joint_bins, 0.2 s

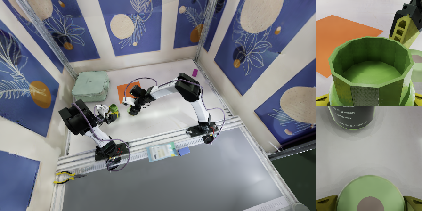R joints 57 120 79 -11 -15 -16, 252 157 33, 10 64 -76, 98 -19 -2, 46. L joints 30 89 19 5 77 64, 256 262 63, 56 -80 -21, -81 -58 4, 50. Camera -272 89 813, 55 -14 -83, -25 -97 1

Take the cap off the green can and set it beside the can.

128 131 128 130 128 128 5 128 135 126 140 127 125 26
